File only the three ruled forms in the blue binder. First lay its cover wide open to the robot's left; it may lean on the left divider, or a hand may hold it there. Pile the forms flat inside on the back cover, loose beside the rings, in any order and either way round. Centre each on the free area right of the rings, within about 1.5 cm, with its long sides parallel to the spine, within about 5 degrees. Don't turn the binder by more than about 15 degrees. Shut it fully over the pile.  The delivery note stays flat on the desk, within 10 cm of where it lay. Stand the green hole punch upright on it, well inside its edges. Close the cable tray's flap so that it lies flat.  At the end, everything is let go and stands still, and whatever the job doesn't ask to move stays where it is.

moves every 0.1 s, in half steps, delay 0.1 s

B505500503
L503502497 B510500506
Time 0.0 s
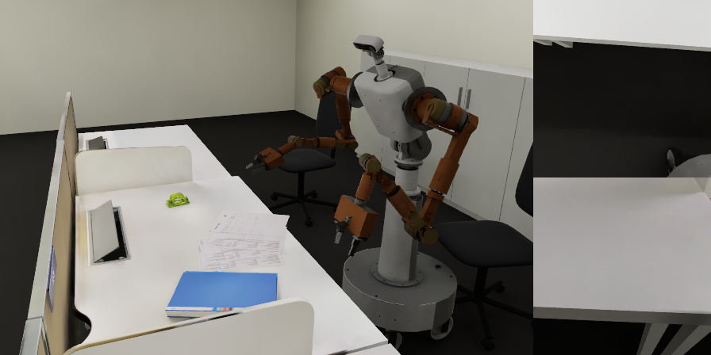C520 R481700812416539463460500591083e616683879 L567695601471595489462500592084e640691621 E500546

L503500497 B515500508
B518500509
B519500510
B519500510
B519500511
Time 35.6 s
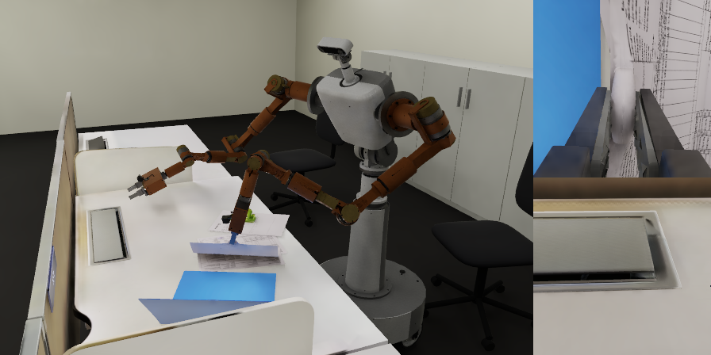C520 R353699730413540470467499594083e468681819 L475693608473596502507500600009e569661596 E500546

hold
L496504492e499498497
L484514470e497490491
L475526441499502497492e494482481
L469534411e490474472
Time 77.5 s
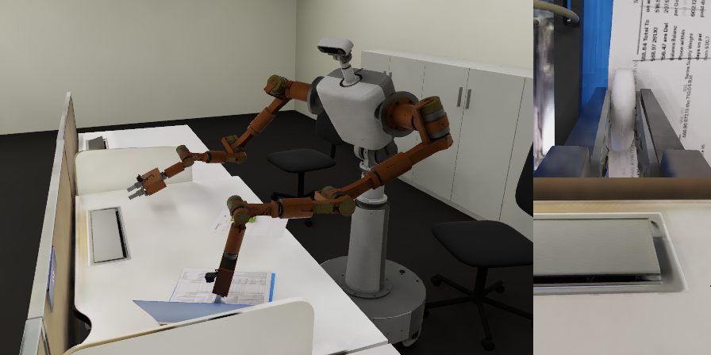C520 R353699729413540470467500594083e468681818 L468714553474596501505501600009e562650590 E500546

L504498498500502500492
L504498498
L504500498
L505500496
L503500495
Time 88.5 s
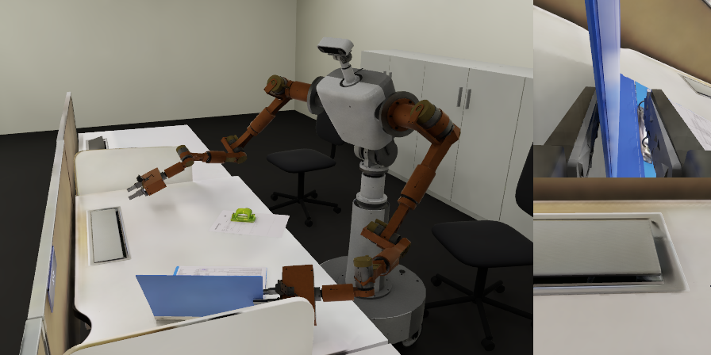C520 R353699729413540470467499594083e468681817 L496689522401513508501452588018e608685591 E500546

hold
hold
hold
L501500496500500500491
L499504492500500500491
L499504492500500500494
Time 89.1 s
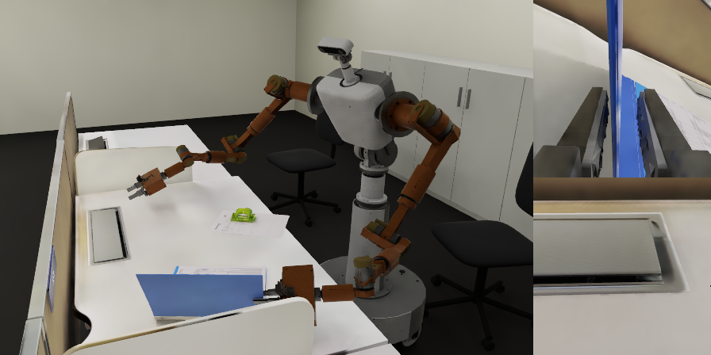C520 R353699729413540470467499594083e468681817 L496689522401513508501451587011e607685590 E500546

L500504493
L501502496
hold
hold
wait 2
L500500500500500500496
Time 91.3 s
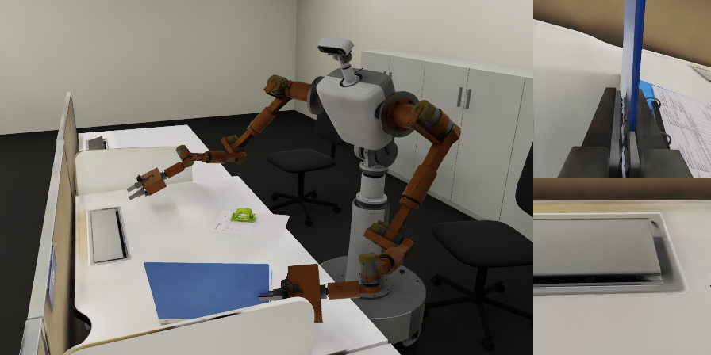C520 R353699729413540470467499594083e468681817 L500687521401514507502467594000e610687591 E500546

L509496504490500500500
L509496504490500500500
L510496502490500500500
L510498502490500500500
L510498502490500500500
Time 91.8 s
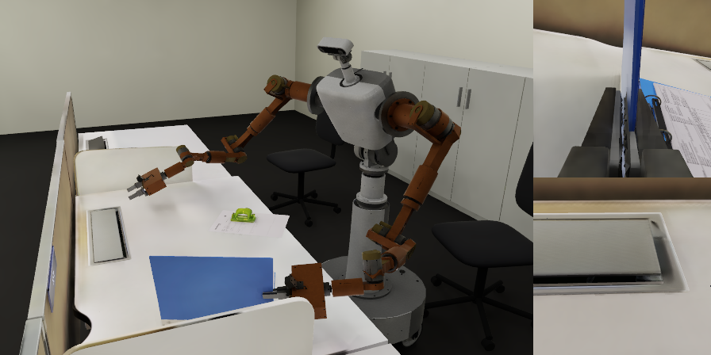C520 R353699729413540470467499594083e468681818 L503686522401514505502478597000e613688593 E500546

L508496506488500499500
L510496507487500501500
L506492516483500500500
L501490523481500499500
L500490524483500500500
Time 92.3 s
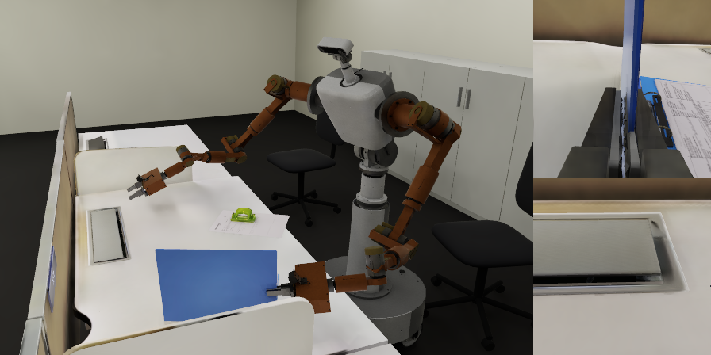C520 R353699729413540470467499594083e468681818 L505685525401515503502493600000e616690596 E500546

L501492527482500502500
L499492529480500501500
L499492529481500499500
L501494520487500501500
L501496520487500501500
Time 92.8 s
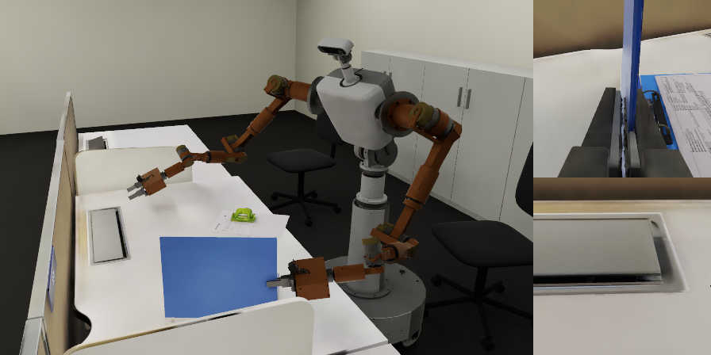C520 R353699729413540470467499594083e468681818 L505683531401515501502509600000e618692602 E500546

L500496524483500500500
L499496529482500502500
L500496522487500501500
L500498522488500499500
L500498522486500500500
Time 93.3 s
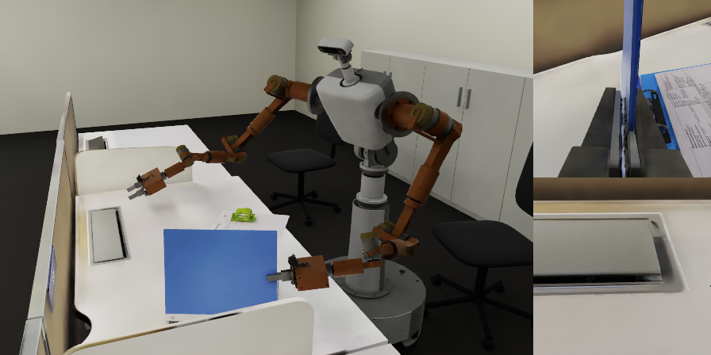C520 R353699729413540470467499594083e468681818 L505682537401514499502526597000e620694608 E500546

L500498522487500501500
L501498520487500501500
L500500517490500500500
L499500516492500501500
L500500514492500501500
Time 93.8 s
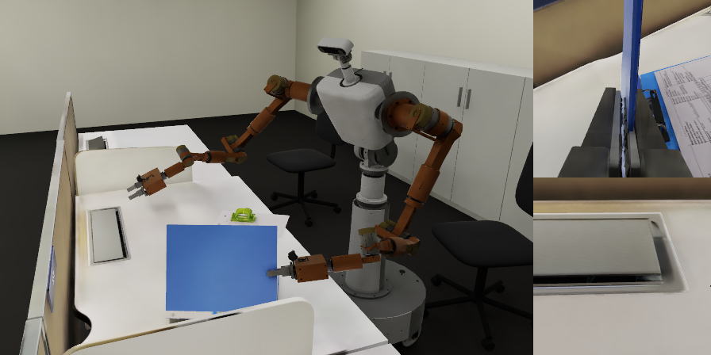C520 R353699729413540470467499594083e468681818 L505682542401514497503537593000e622695612 E500546

L501502513493500500500
L502502511493498500500
L500502510494498501500
L500502510496500499500
L499500509496500499500
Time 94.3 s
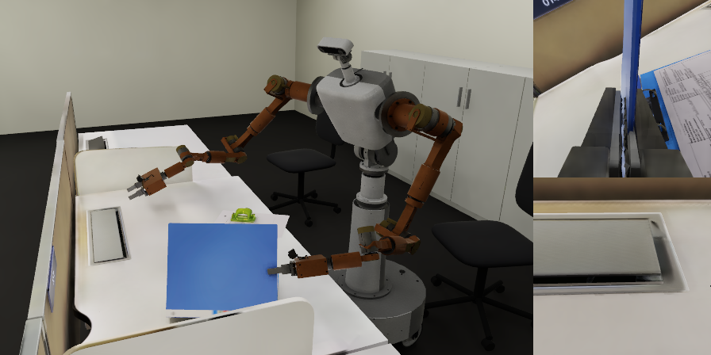C520 R353699729413540470467499594083e468681818 L505683545401514496502544590001e624696615 E500546

L499500509494500501500
L500500507
L501500506497500500500e514502498
L501500506e515502496
L500500507498500499500
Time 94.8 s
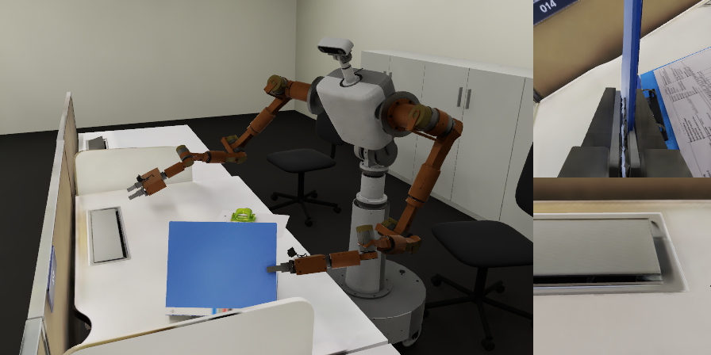C520 R353699729413540470467499594083e468681818 L505683548401513496502547588000e625696617 E500546

L499500504
L499500504497500500500
L499500504
L499500504497500500500
L499500504
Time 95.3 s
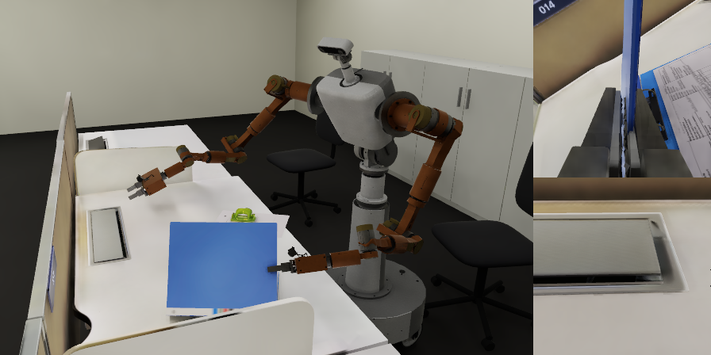C520 R353699729413540470467499594083e468681818 L505683548401513495503550586001e627696617 E500546

L501500506497500500500e514502498
L501498506e515502496
L501500506497500500500
L500500503
hold
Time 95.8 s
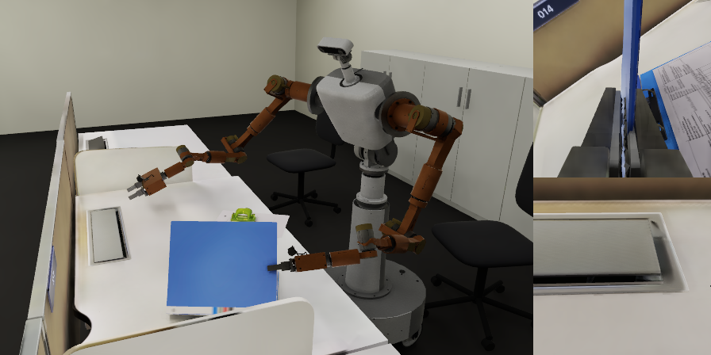C520 R353699729413540470467499594083e468681818 L505683550401513495503553585001e628697617 E500546

hold
hold
hold
L499504512493500500500
L500508522484498501500
L500506517487500501500
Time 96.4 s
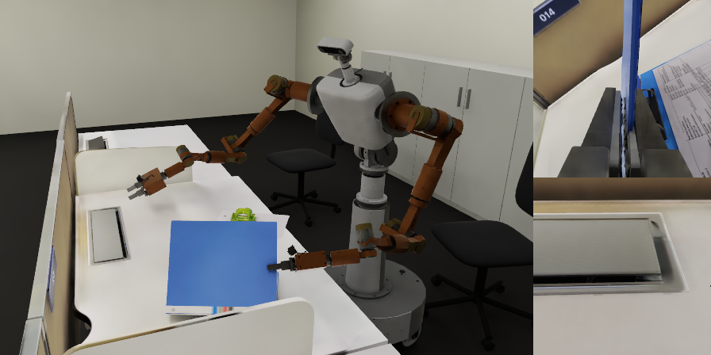C520 R353699729413540470467499594083e468681818 L505683551401512494502557582001e629697618 E500546

L499508519488500499500
L500510524484500501500
L501510527482500502500e531502512
L500508522486500500500e530502502
L502514518484500499500
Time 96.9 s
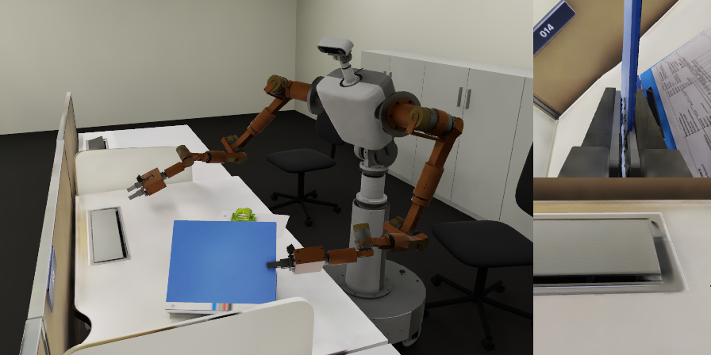C520 R353699729413540470467499594083e468681818 L504686557401511493502568574001e633698623 E500546

L501518516478500500500
L499520519478500500500
L501522520474500499514
L502522518470500498513e538498490
L502522514470502494525e538498480
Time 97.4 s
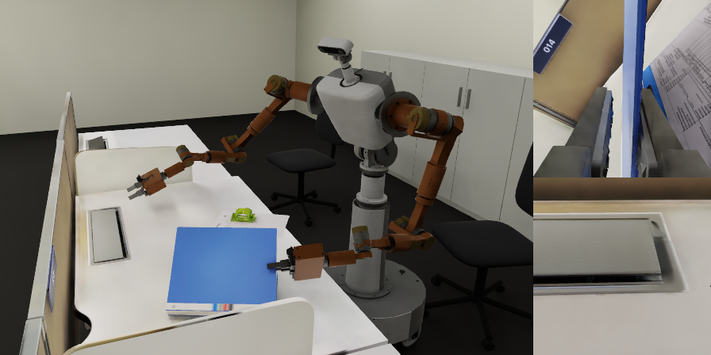C520 R353699729413540470467499594083e468681817 L504689563401508490501584554014e639698624 E500546

L504522508468502490520
L505518506470506487525
L504516508474510482519
L504516505477512477522
L504516505481512475518
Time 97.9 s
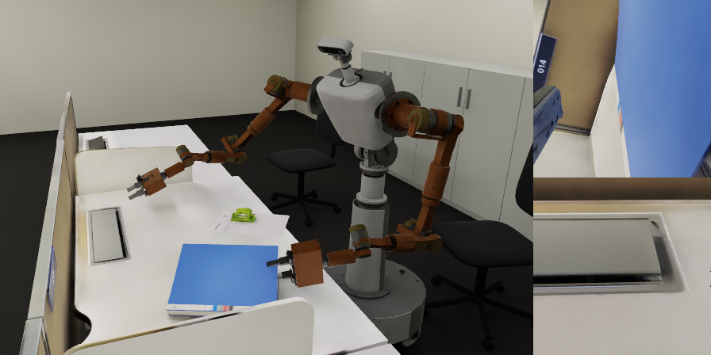C520 R353699729413540470467499594083e468681818 L506696565402521493518594530066e643697619 E500546

L502522501488508475515
L498526499494504477510
L496526499498502479500
L508518499500500486500
L522510500500500493500
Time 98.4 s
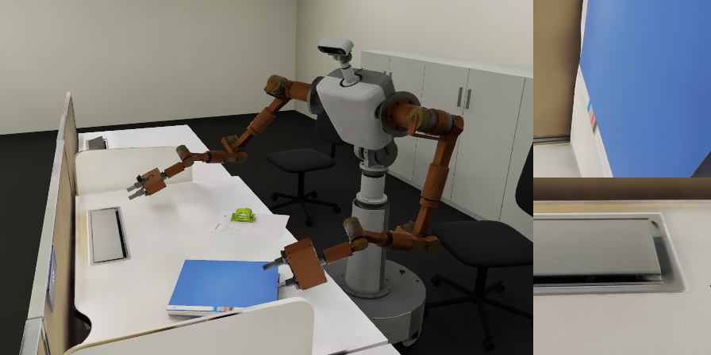C520 R353699729413540470467499594083e468681818 L506701565408538496536590523081e640697615 E500546

L528508502500500493500
L529510503501500491500
L520506502
L497482525498500499500
L481456548496502502500
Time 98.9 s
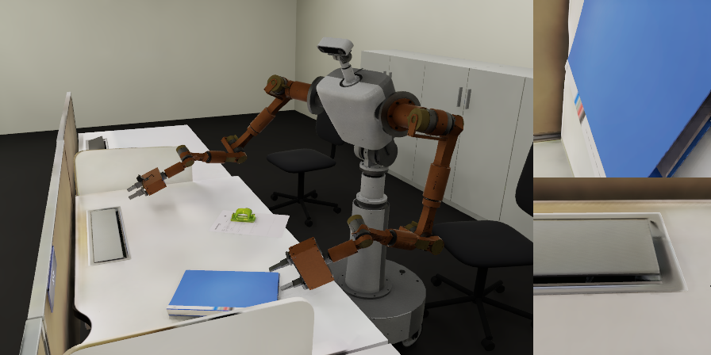C520 R353699729413540470467499594083e468681818 L511702566410543495541588523081e643697615 E500546

L477474540e485502514
L478502521
L480514515498500499500
L480514515497500500500
L484520509
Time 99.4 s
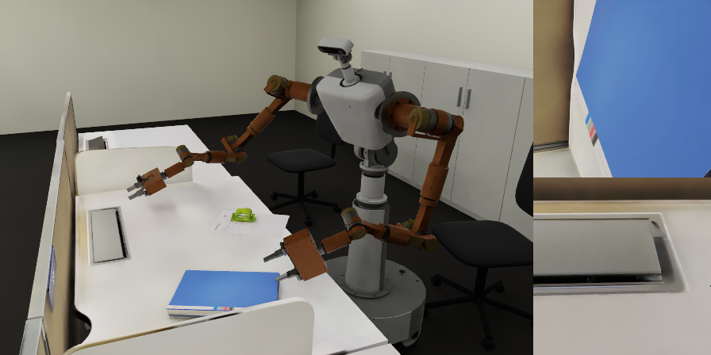C520 R353699729413540470467499594083e468681817 L506699573409542495541589520081e640697619 E500546

L492526501e508498491
L496526499e511498488
L500492500
L506458502
L533444498
